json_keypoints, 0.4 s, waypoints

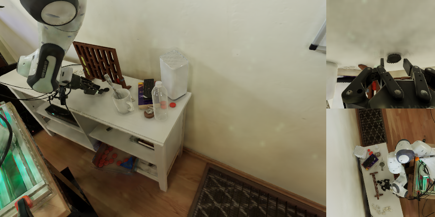R 443 196 22, 71 -19 -68, 27 96 1, 49. Camera 182 -577 570, 50 52 -70, 69 -72 -4
{"arm": {"points": [357.8, 219.0, 103.7, 433.6, 162.8, 21.9, 452.4, 229.0, 22.8]}}

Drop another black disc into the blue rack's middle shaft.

{"arm": {"points": [360.5, 221.0, 95.7, 436.4, 164.4, 14.3, 455.4, 231.0, 15.0]}}
